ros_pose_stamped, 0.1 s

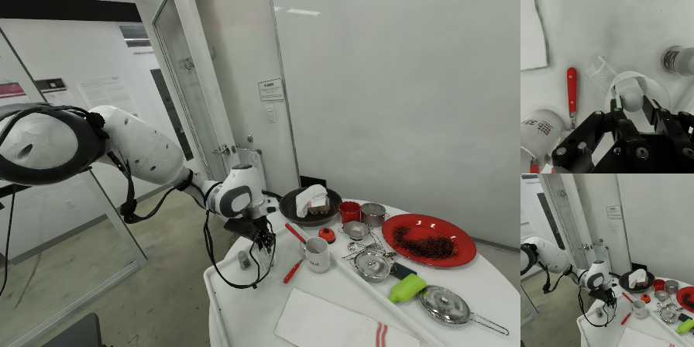R 678 70 86, -3 -4 -100, -8 100 -3, 30. Camera 358 -394 637, 59 70 -40, 68 -70 -22
pose: {position: {x: 0.6776, y: 0.0702, z: 0.0858}, orientation: {x: 0.042, y: -0.999, z: 0.018, w: 0.014}}
gripper: {position: 0.0296}

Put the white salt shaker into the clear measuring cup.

pose: {position: {x: 0.6817, y: 0.0729, z: 0.0819}, orientation: {x: 0.037, y: -0.999, z: 0.002, w: 0.003}}
gripper: {position: 0.0002}
